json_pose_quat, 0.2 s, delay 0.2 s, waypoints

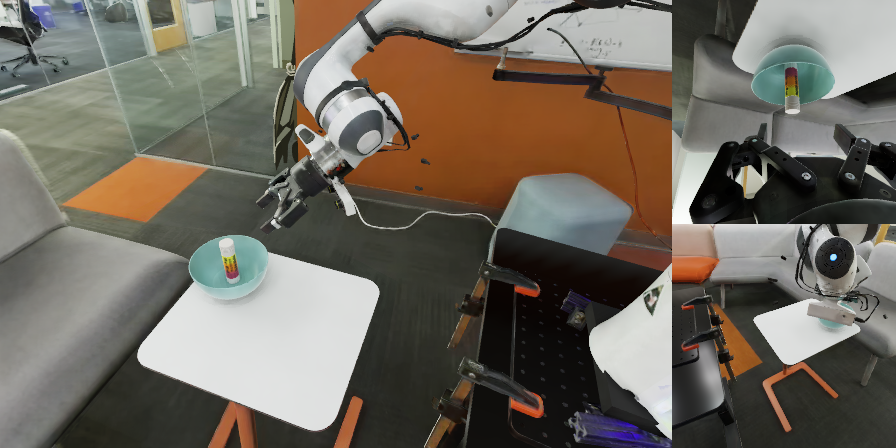R 653 -79 171, 59 50 -64, -64 77 1, 88. Camera 294 390 610, 30 -73 -61, -91 -41 4
{"arm": {"position": [0.653, -0.079, 0.171], "rotation": [0.400, -0.306, 0.851, 0.149], "gripper": 0.088}}

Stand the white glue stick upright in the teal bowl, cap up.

{"done": true}
